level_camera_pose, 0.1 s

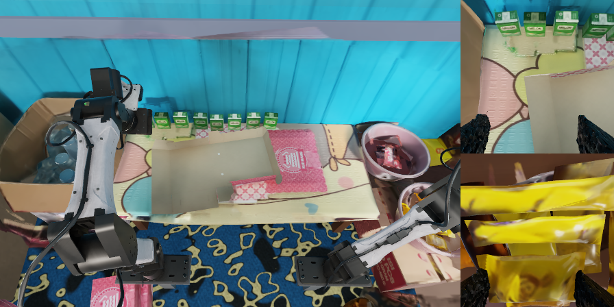R 660 800 310, -1 100 0, -29 0 -96, 61. L -252 590 487, 0 82 57, 100 0 -1, 64. Camera 854, 1 83 55, 100 -1 0
R665700328499600500471500404061 L437647372500582557600500499064

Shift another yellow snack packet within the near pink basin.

R671692325499600500474500403059
